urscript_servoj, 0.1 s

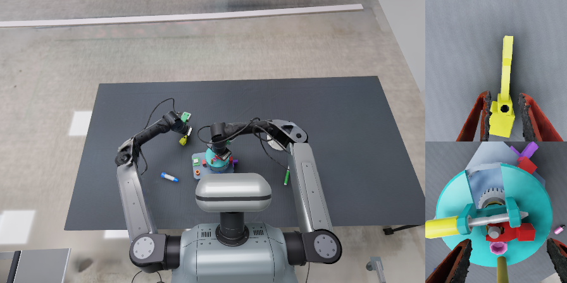R joints 40 176 -80 -3 -91 142, 393 22 184, 0 -1 -100, -73 -69 1, 58. L joints -27 154 -106 18 66 -28, 580 201 61, 22 -11 -97, -40 -92 1, 24. Camera 23 44 1189, 40 1 -92, -3 -100 -2
servoj([0.6913, 3.0648, -1.4045, -0.0510, -1.5884, 2.4706]) # right
rq_move(93) # right
servoj([-0.4703, 2.6873, -1.8506, 0.3149, 1.1551, -0.4886]) # left
rq_move(190) # left

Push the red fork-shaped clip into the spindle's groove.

servoj([0.6838, 3.0564, -1.3966, -0.0601, -1.5820, 2.4554]) # right
rq_move(89) # right
rq_move(191) # left
